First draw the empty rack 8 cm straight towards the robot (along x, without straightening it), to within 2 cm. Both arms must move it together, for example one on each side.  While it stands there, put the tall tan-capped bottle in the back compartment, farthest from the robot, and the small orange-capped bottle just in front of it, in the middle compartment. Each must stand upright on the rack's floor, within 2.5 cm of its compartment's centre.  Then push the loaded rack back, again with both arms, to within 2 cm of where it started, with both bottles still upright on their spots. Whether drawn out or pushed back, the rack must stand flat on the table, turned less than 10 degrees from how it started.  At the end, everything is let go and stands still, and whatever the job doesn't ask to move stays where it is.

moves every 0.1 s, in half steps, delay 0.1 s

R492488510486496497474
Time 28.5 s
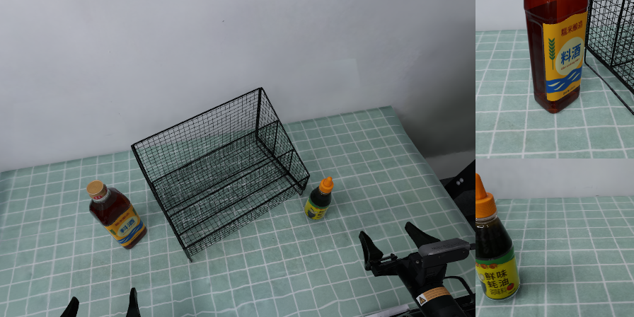C556 R582656315480528594598501520100 L441656281484534593599502516100

R485478521473492494474
R473464537467492493475
R464456549467492491487
R459464556469492493492
R469476538483500494500
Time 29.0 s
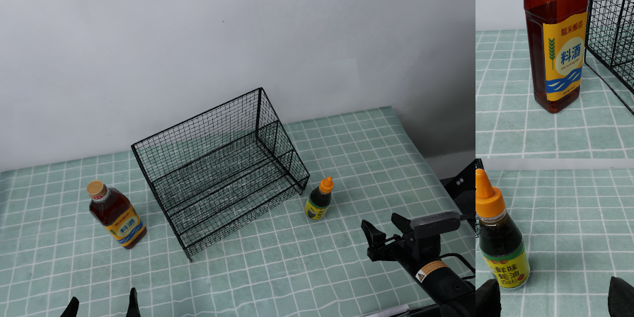C556 R578652320478549584597503524063 L441656281484534593599502516100

R467486536483506492500
R459492538484512490500
R450486550484518490500
R466480543493516494500
R469486538499514496500
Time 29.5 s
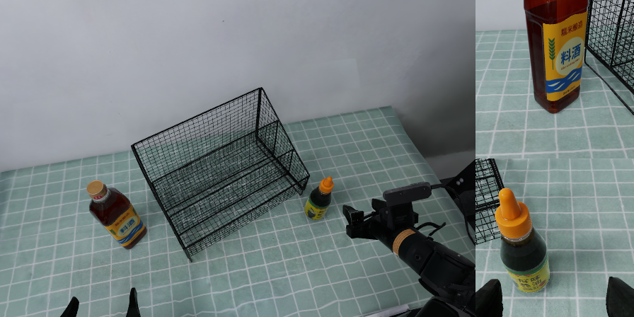C556 R567650328482562576598503521062 L441656281484534593599502516100

R469494530497512495500
R465496529497514497500
R479492522500510498500
R485494519501510496500
R487496520501510494500
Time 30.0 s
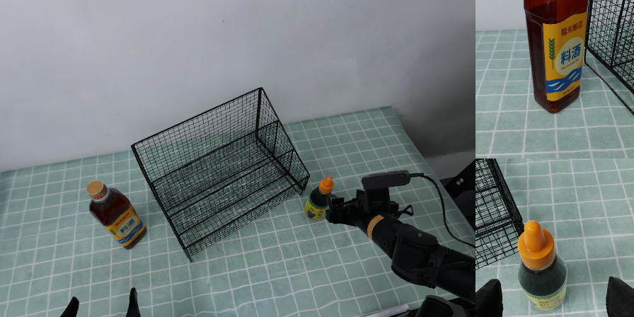C556 R561650332486565575599503515062 L441656281484534593599502516100

R487496522503510495500
R487494520503508497500
R490494518503508497500
R490494518503508497500
R490494518503508497500
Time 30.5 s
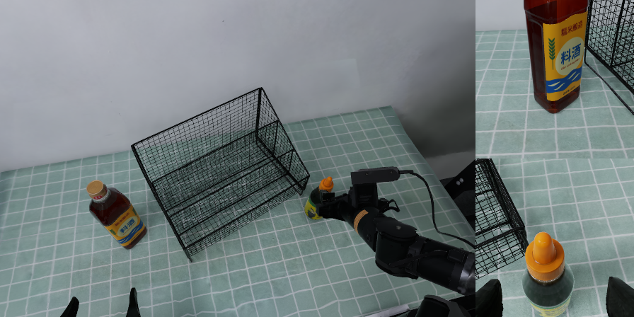C556 R558651335492566575600502509062 L441656281484534593599502516100

R493494515503506497500
R497492512505504497500
R502492509505502497500
R503492507
R503494507
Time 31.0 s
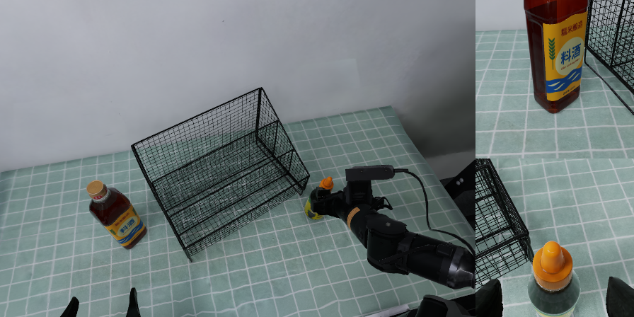C556 R557651336493566575600502507061 L441656281484534593599502516100

R503494507
R503494507
R501496504
hold
hold
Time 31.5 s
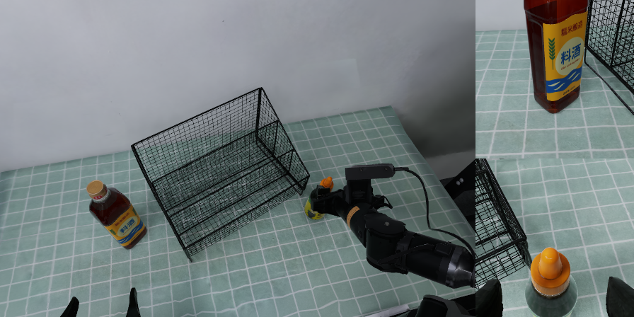C556 R557651337495565576600501507061 L441656281484534593599502516100

hold
R497516512
R495528521
R493534523
R495528513
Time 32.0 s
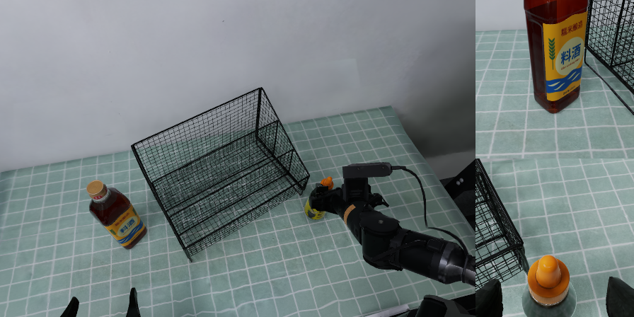C556 R556653340495564577600500506061 L441656281484534593599502516100

R498526510
R500524510
R500526510
R500524508
R500524508
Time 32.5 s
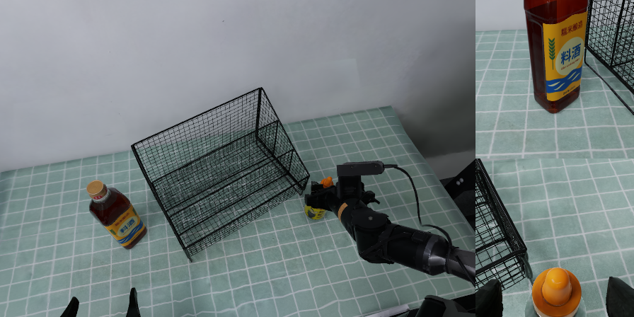C556 R555656343495564577600500506061 L441656281484534593599502516100

R501524506
R501524506
R501520504
R502514500496500499460
R503512497496500499460
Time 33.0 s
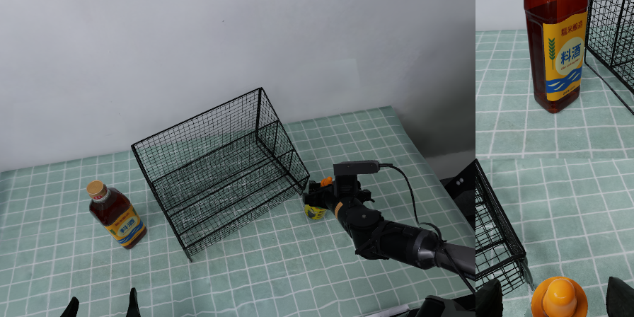C556 R555659345495564577600500507054 L441656281484534593599502516100

R503508497498500500460
R503508497498500500470
R503508495498500500470
R503508497498500500470
R503508497
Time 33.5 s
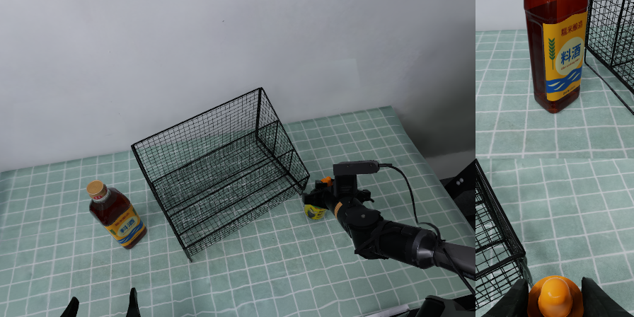C556 R555659345495564577600500507030 L441656281484534593599502516100

R503506497
R503506497
R503506497
R501506496
R501506496
R501506496
R501506496
R501504496
R501504496
R500504498
R500504498
R500504498
R500504498
R500504498
R500504498
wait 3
R500474498502500500490
R500442498506500501490
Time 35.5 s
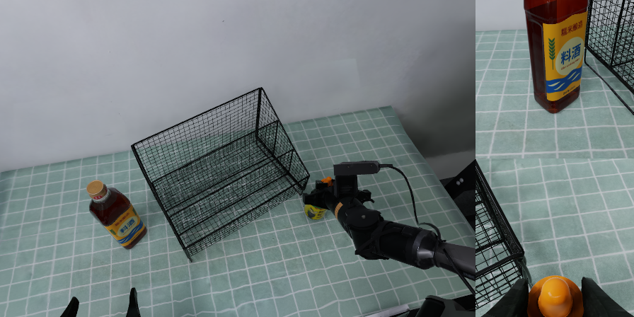C556 R555659345495564577600500506030 L441656281484534593599502516100

R500402500504498501490
R498360508504500501490
R494368517508500502490
R496402516509500504490
R499438512511502505490
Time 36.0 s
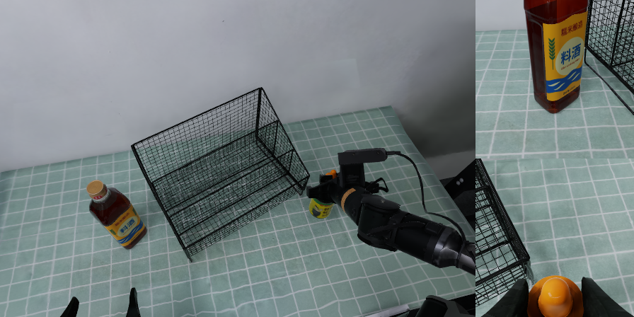C556 R555649343495568573600498508030 L441656281484534593599502516100

R501446515513502505490
R498444516515502505490
R496444516515502507490
R497450514513502505490
R495466511509500504490
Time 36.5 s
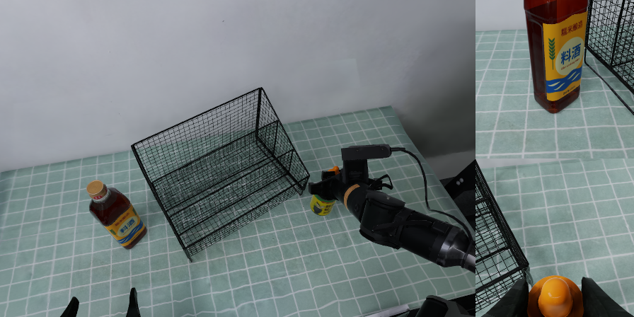C556 R556644344495566575600500507030 L441656281484534593599502516100

R499482506
R500494502
hold
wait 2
R518510504
R535522508
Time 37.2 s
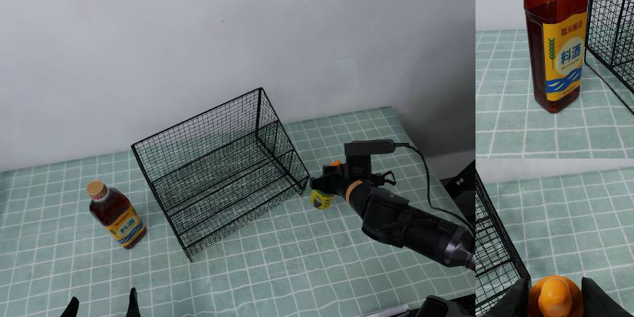C556 R556642345495564576600501506030 L441656281484534593599502516100

R543540510
R539552509
R525556506
R516552502
R508546502
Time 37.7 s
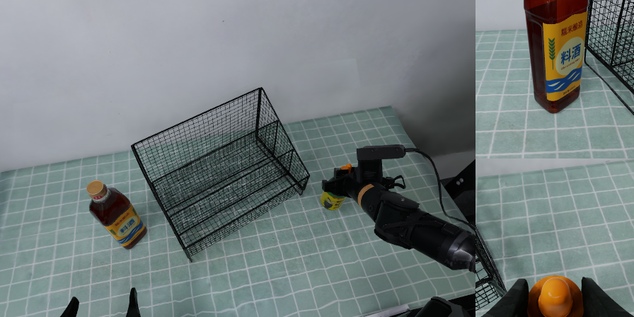C556 R564650347496563577600500506030 L441656281484534593599502516100

R504536501
R502536498
R502536498
R503538497
R503538497
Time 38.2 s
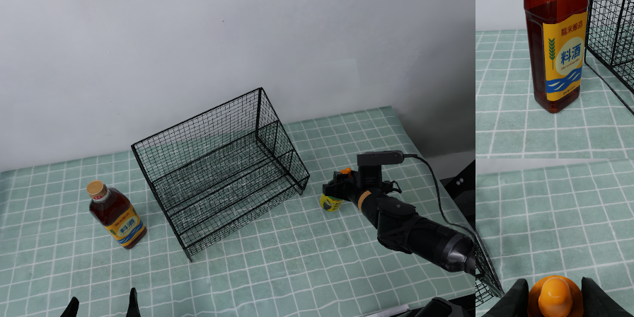C556 R565653347494562578600501507030 L441656281484534593599502516100

R503536497
R505536497494502499490
R507534497494502499490
R507528497494502499490
R507524495495502497490
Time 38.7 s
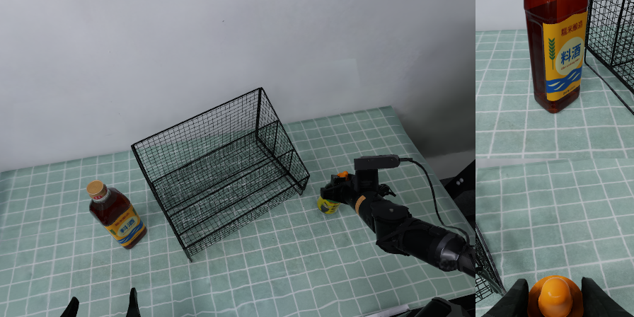C556 R564657347493563578600502508030 L441656281484534593599502516100

R507520495495502497490
R507520495495502497490
R507520495495502497490
R507520495495502497490
R507516495
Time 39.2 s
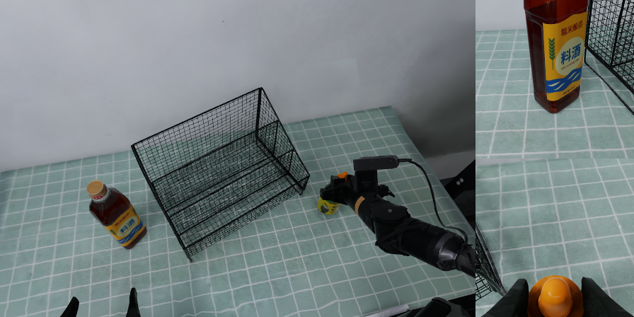C556 R564658347493564577600501508030 L441656281484534593599502516100

R505508497
R502504498
hold
hold
R502500500500502500530
R502500500500502500530
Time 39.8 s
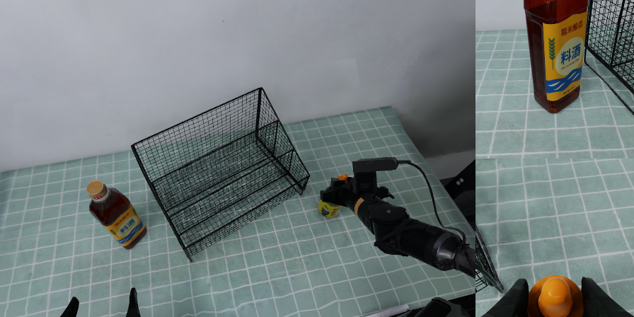C556 R565659347494564576600500508033 L441656281484534593599502516100

R502500500500502500524
R498502500500500502506
hold
hold
hold
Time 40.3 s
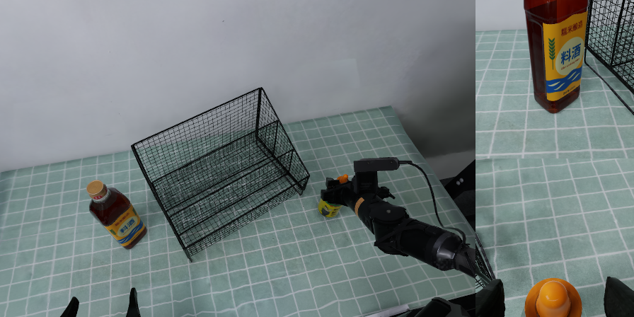C556 R565659347495564577600501506059 L441656281484534593599502516100

R500476484 L501488515484500496470
R501450469 L501476531470502495470
R502452472 L502470529477502495483
R501444486498492498488 L503464540481500494482
R498432502496486499488 L507470549477500493484
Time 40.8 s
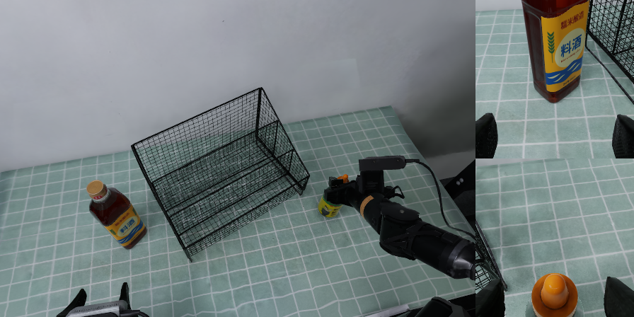C556 R565653344494564577600501507057 L441654284485547587599503516066

R494428507497482497493 L507470549475498492492
R478448524496478499500 L510474554475494494492
R482474518496484499500 L509484541482492496493
R471486530496482499500 L511484552479488495500
R456498541494480501500 L518482564477484495500
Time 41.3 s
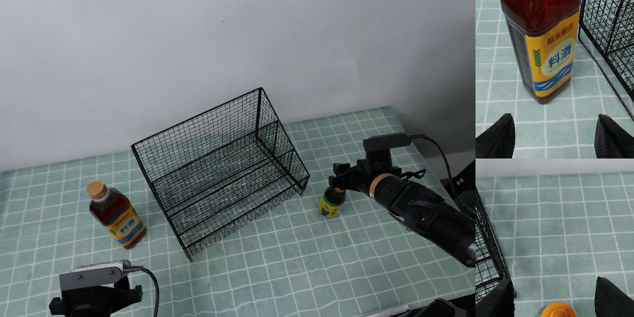C556 R563642347487566574599500517048 L443649293487562577599501516048

R443504553494476501500 L528482574473482494500
R437510553494474501500 L535486573475476492500
R437512553496474501500 L538490570479474493500
R437512553498474502500 L542492567481472494500
R438512556498474502500 L545496565483470494500
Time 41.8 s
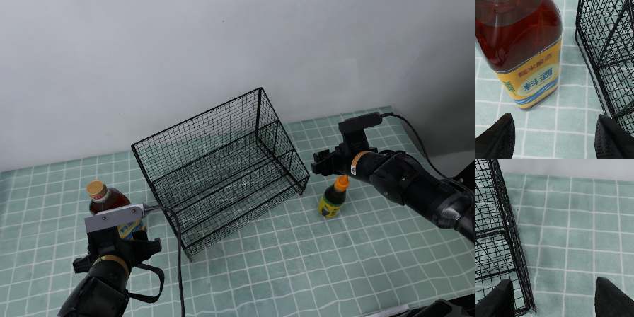C556 R553645357477571567595500532048 L450647307481576563596501529048

R443508553500478502500 L544496561487470495500
R450506548500480502500 L538500552491474496500
R460502540502484502500 L532500542492478498500
R475500527503490503500 L519500525496486499500
R479500522503492503500 L516500520498488500500
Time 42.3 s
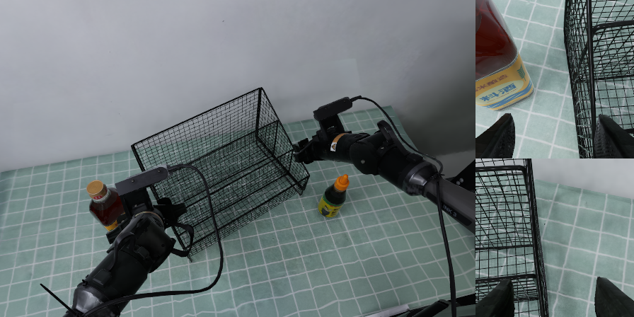C556 R543648366468573561589500546048 L458647319474581552590500544048

R481498522503494503500 L514500520498488500500
R480498524503494505500 L516500520498488500500
R483496523503494505500 L514500518498490502500
R485496519503494503500 L513500515498490502500
R487496520503496503500 L511500515498490502500
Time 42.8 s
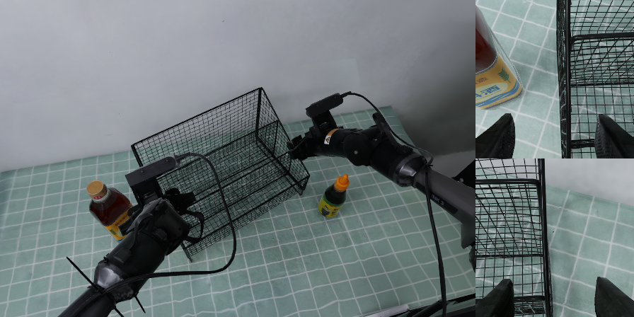C556 R539649369465573559586500551048 L462647323472582549586500550048

R488498518502496502500 L509500514498490500500
R488498518 L509500514498492500500
R491498512 L508500510
R496498507 L505502503
R497498503 L504502501
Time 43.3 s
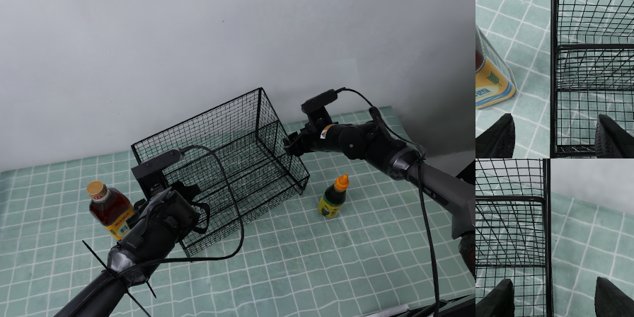C556 R538649372464572559585500553048 L463647325470583547585500553048

hold
R497498503
hold
hold
hold
hold
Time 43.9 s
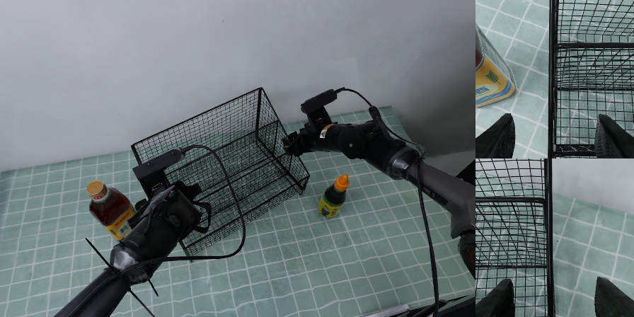C556 R537649372463572558585501553048 L464647325469583547584501554048

hold
hold
R491514514 L494520509
R479530528 L487540520
R475534531 L485550523
R475532529 L483548523
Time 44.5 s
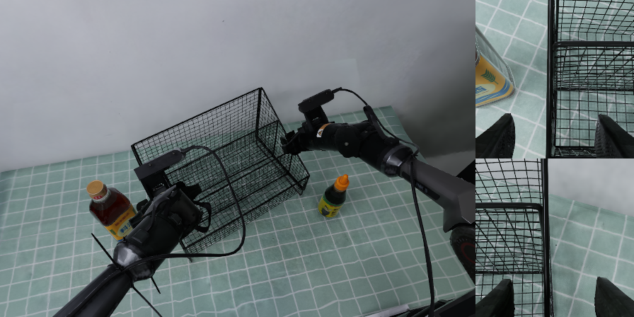C556 R536653376464572559585501552048 L463651327469583546583501555048

R481520520 L486536517
R485512513 L489524514
R488504506502498502460 L494514509502502500460
R492500500502498502460 L495508505502502500460
R494498499502498500467 L496506501500502502467
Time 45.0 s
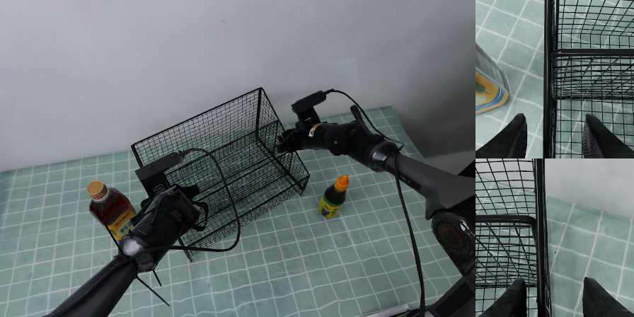C556 R534657379463572559585501552023 L461655329469583546583501555024

R494498499500498500486 L496506501500502502487
R495498497 L496506501
R495498497 L496506501
R497498497 L498506502
R500498492 L499506494
R501498486 L501506488
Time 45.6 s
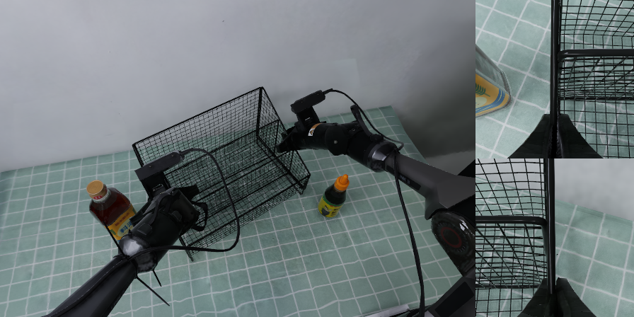C556 R533656379463572559585501553002 L461655329469583546584501554002

R504500472 L504506474
R507500461 L506506462
R509500451 L507506450
R510498447 L511504443
R511498443 L514504440
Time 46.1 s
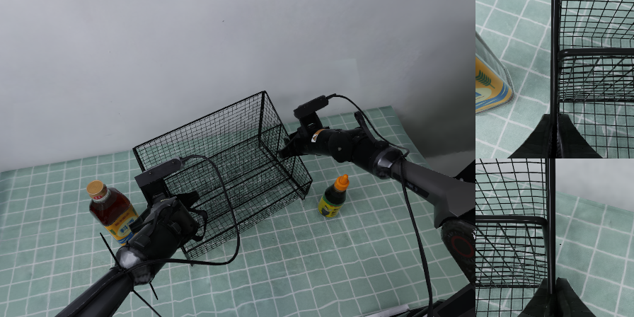C556 R535656374463572559585501552002 L462655326469582548585501553002

R508498444 L513506441
R505498460 L508504455
R504498466 L507504461
R503496468 L507504461497496497499
R503496468 L506504462
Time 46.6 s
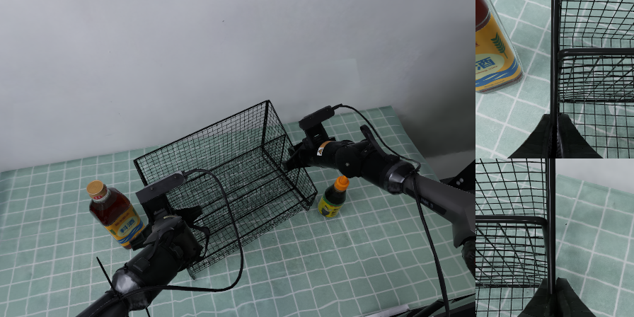C556 R537656366463572558585502552002 L464655318469582549585501553002

R503496470 L506504464
R501496478 L506504473
R501496478 L506504473497496497499
R501496478 L507504471497496497499
R501496476 L507504469
